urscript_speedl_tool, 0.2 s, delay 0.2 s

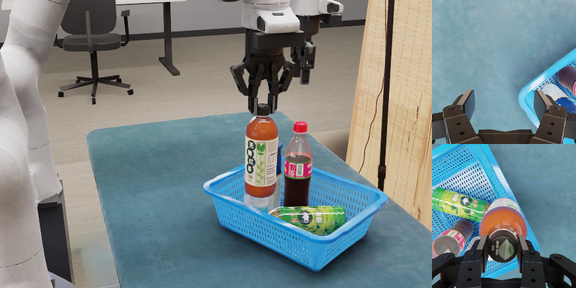R 93 356 1059, 0 100 -1, -95 0 -31, 28. L 213 382 1368, -1 100 -1, 14 0 -99, 60. Camera 684, 0 38 92, 100 0 0

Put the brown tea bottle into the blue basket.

speedl(in_tool([0.076, -0.104, 0.049, 0.00, 0.00, 0.00]), a=5) # right
rq_move(255) # right
speedl(in_tool([0.000, 0.000, 0.000, 0.00, 0.00, 0.00]), a=5) # left
rq_move(74) # left
